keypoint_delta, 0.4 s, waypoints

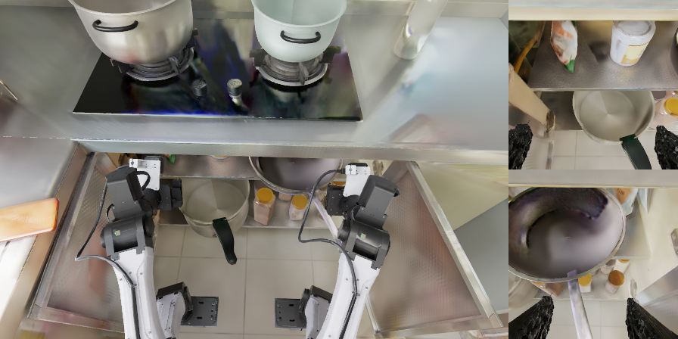R 234 667 365, 1 60 80, 100 3 -3, 57. L -239 671 382, 4 59 81, 100 0 -4, 94. Camera 1218, 1 84 53, 100 -1 0

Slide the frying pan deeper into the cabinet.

R529565511447554398433574430
